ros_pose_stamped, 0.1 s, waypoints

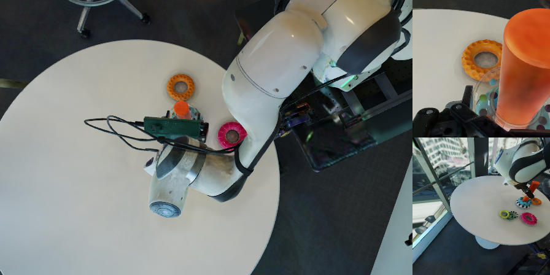R 517 -29 105, -39 -69 -61, -87 49 0, 83. Camera 568 238 1066, -8 -18 -98, -91 41 0
pose: {position: {x: 0.5166, y: -0.0290, z: 0.1047}, orientation: {x: 0.455, y: -0.773, z: 0.221, w: 0.382}}
gripper: {position: 0.0832}

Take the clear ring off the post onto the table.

pose: {position: {x: 0.5078, y: -0.0272, z: 0.1734}, orientation: {x: 0.452, y: -0.777, z: 0.219, w: 0.379}}
gripper: {position: 0.0426}
